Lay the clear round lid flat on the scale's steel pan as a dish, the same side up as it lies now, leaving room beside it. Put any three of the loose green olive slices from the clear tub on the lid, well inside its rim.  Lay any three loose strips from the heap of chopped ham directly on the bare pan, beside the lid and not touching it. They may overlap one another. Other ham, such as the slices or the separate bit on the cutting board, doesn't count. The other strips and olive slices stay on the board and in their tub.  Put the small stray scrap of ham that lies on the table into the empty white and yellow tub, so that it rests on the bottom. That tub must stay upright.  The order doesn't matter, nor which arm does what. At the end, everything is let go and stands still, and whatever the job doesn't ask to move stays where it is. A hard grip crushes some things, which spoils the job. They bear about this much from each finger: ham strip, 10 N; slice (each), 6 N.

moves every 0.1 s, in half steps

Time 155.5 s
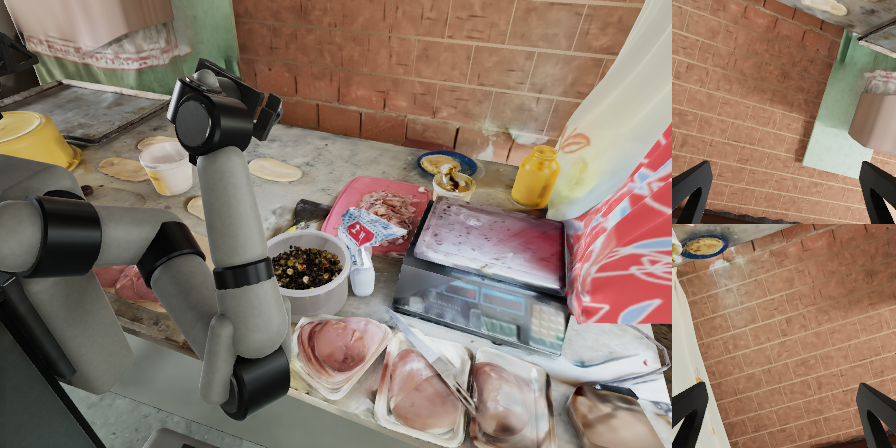C537 R467562414530538588414470542089e474607320 L347559454527535590406529517089e284606384

R502500499e500500500
R506494498502502499500e501500502
R513490500503502503500e504500505
R521486499504502507500e505502509
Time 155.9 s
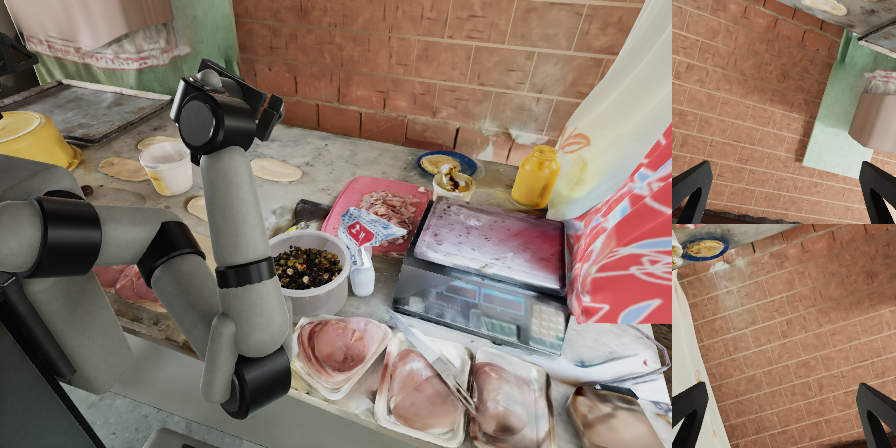C537 R468562414529538588415469542089e474607321 L347559454527535590406529517089e284606384

R527480499505502509500e508502512
R535476499508502510500e509502516
R540476499508502510500e510504518
R546474499507502515500e511504522
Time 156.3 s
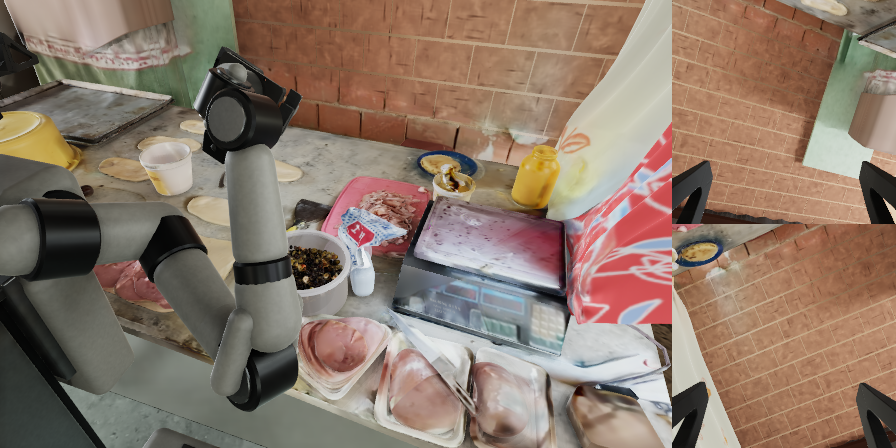C537 R475559415525538589418459540089e476607324 L347559454527535590406529517089e284606384

R549474503507502515500e514502523
R554476505508502516500e513502525
R556478509508502518500e514502529
R561482511507502521500e515502533
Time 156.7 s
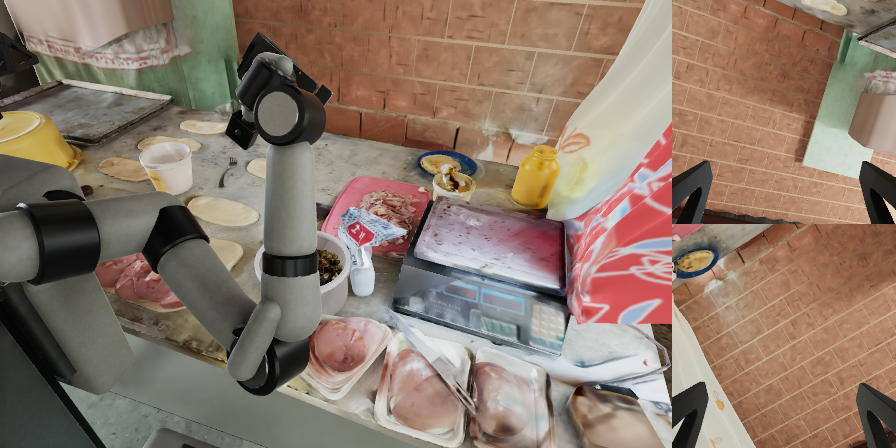C537 R485556418520538590425447539089e479608329 L347559454527535590406529517089e284606384

R561484513505500522500e516500535
R563486517505500522500e517498539
R561492524505498522500e518496540
R557498532501498523500e516494543
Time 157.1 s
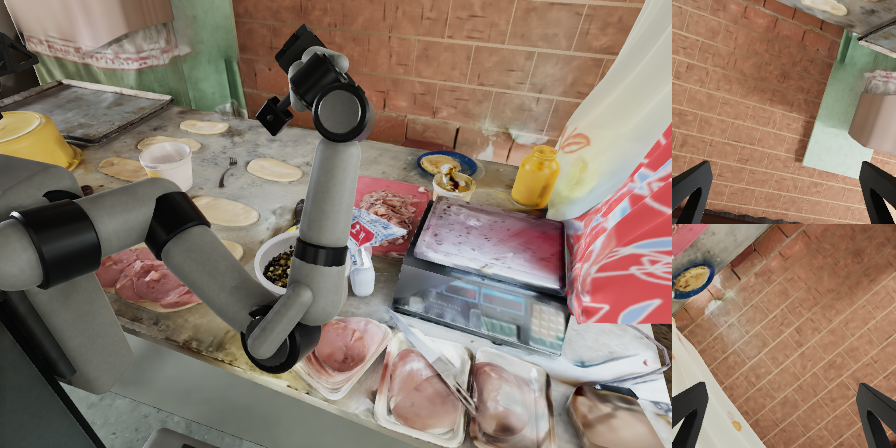C537 R497556424511540591434434537089e482607336 L347559454527535590406529517089e284606384

R555502539499496523500e517492545
R549506545499496523500e516488547
R542512551497494522500e515488550
R532518559492492522500e515484552
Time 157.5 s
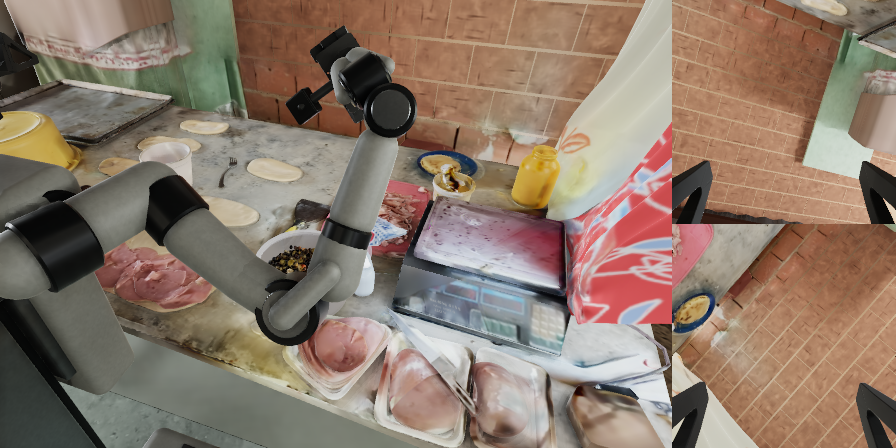C537 R505561435499545589446425537089e485605346 L347559454527535590406529517089e284606384

R523520564490492520500e513480552
R514524567489490518500e511478553
R503530571486488515500e509474554
R493534574484488514500e508472554
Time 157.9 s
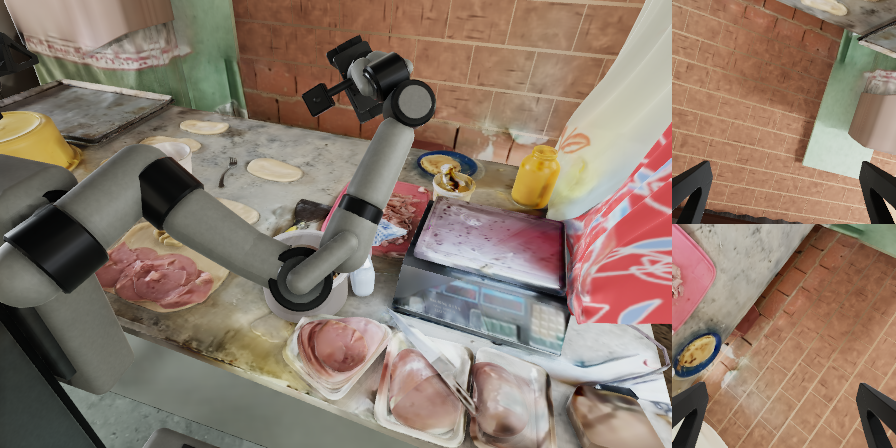C537 R507570450485554583453422542089e487601356 L347559454527535590406529517089e284606384

R480534574482486510500e505468553
R471538571479486507500e503464552
R461542568476486504500e500460551
R456542563475484500500e498458551
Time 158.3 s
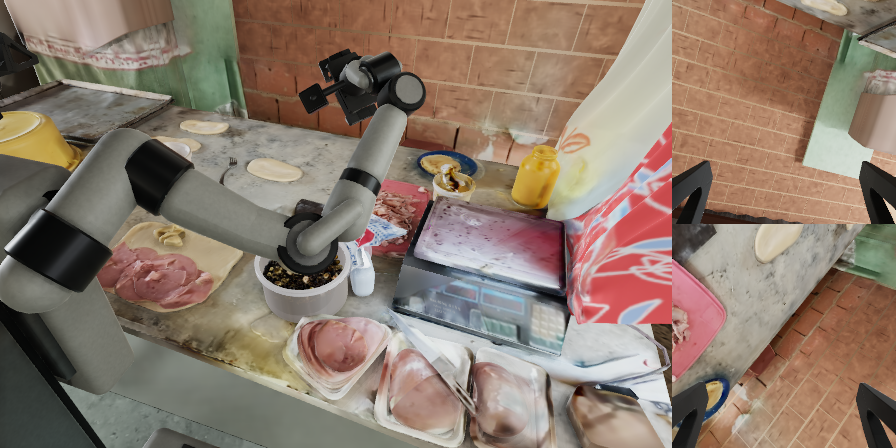C537 R499582465473566570453427550089e488595366 L347559454527535590406529517089e284606384

R451544556474484498500e496454550
R449544549473486494500e492452547
R449546538472486491500e491452543
R453548528470486487500e489450542
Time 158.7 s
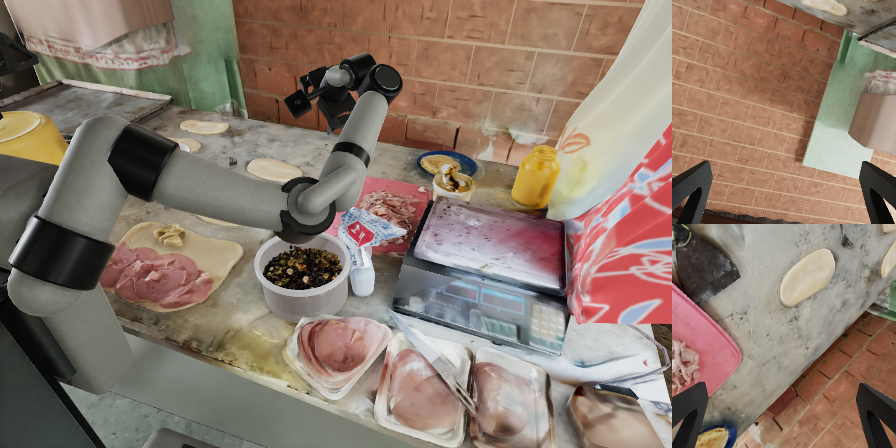C537 R488595474468581550445442560089e486586375 L347559454527535590406529517089e284606384

R456548521471486482500e485448539
R463546510470488479500e484448535
R473542501471488476500e483448531
R483538493471490476500e480448528
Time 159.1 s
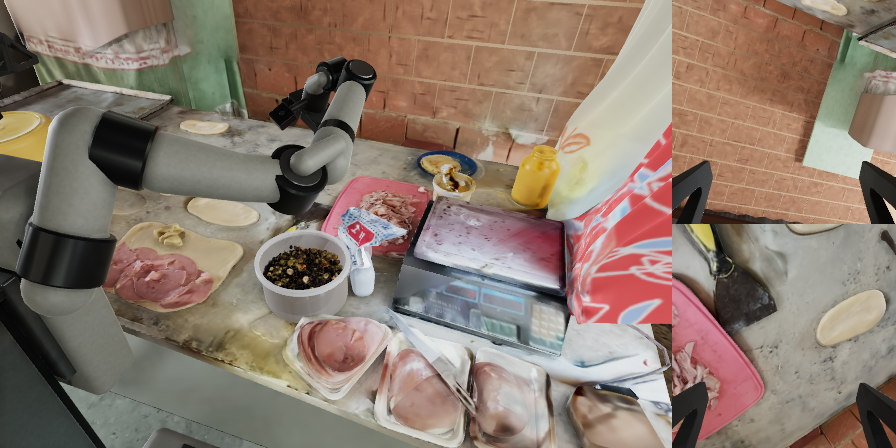C537 R480608475477594526433465565089e483577381 L347559454527535590406529517089e284606384

R493536485472492473500e479450524
R504532480473492471500e479452520
R513524477475494470500e478452518
R523518473475496470500e477454514
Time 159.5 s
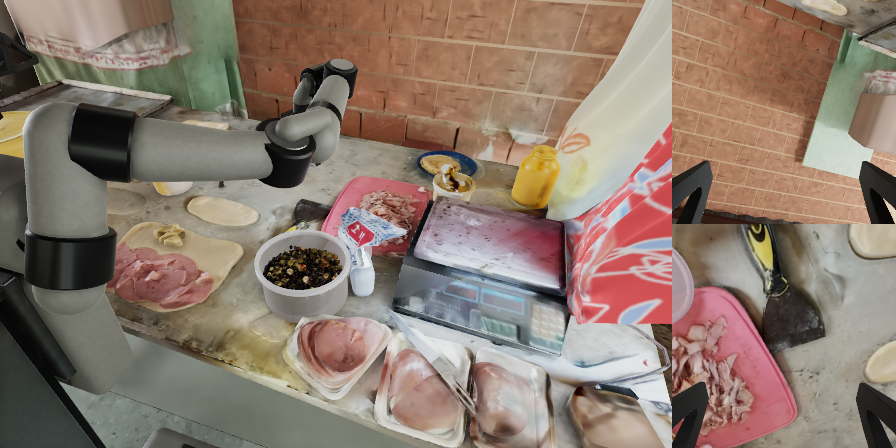C537 R481618469494600505425492566089e479568385 L347559454527535590406529517089e284606384

R530512469477496470500e478456511
R535504467479498469500e479460507
R542498467481498468500e480462504
R545492470484500470500e480464504
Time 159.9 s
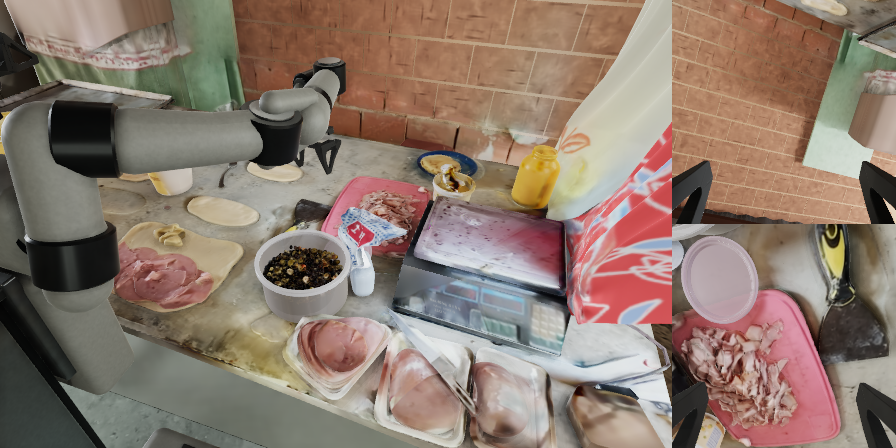C537 R488622462515598489426519564089e475561386 L347559454527535590406529517089e284606384

R545488470485500473500e482468504
R541482472487500475500e484472501
R540480474488500477500e485474501
R537478479491502480500e486478503
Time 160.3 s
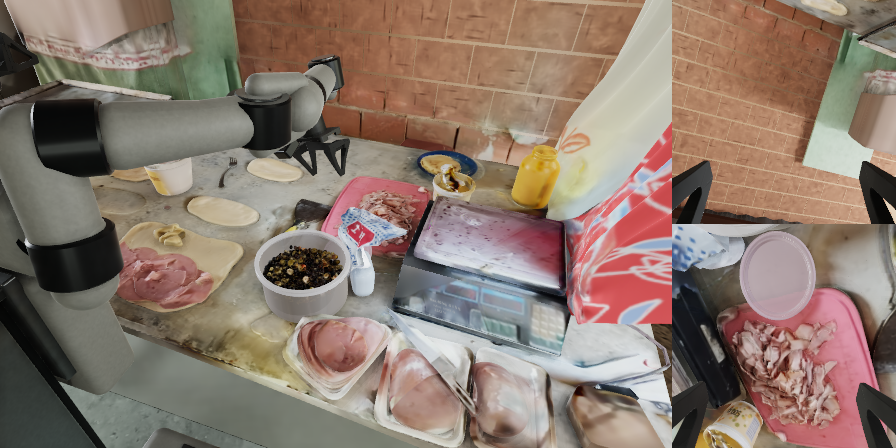C537 R496621455530593479430537561089e473556387 L347559454527535590406529517089e284606384

R534478482492502482500e488482502
R527480487493500485500e490484501
R518484492497500491500e492488501
R511488494498500494500e496492499
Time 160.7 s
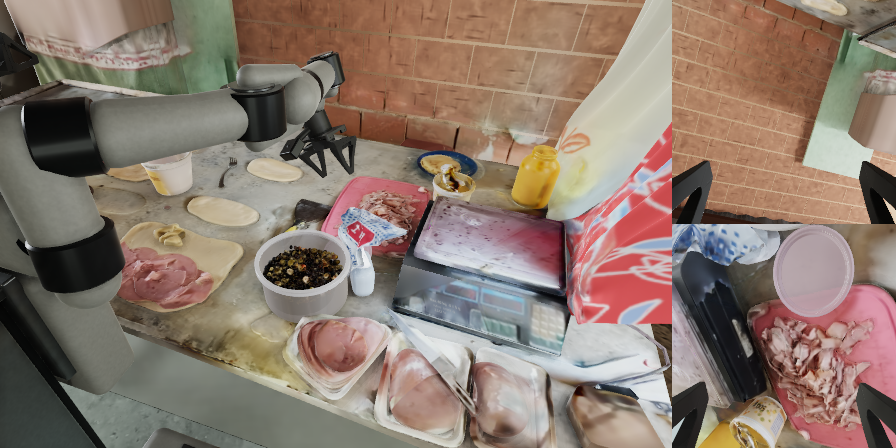C537 R500619452538589474434546560089e471554387 L347559454527535590406529517089e284606384

R506490500e497496499
R503492501
R503494501
R501494502
R501494502
R501494502
